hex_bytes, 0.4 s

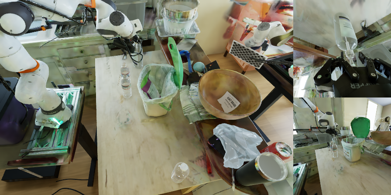R -75 647 968, 19 77 61, -90 -12 43, 54. Camera 880, 0 80 60, 100 0 0

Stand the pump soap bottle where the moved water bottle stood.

8007FF87980080080061F
